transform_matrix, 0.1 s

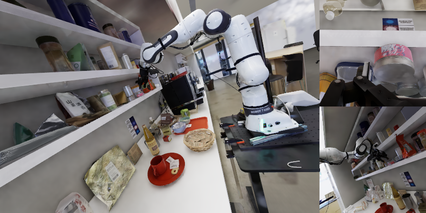R 711 -83 551, 55 -3 -84, 3 100 -1, 79. Camera 237 763 547, 41 -89 -20, -88 -32 -36
matrix: -0.835 0.031 0.549 0.711 0.020 0.999 -0.025 -0.083 -0.550 -0.010 -0.835 0.551; gripper: 0.079

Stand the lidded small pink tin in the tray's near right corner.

matrix: -0.819 0.005 0.573 0.733 0.005 1.000 -0.002 -0.086 -0.573 0.001 -0.819 0.538
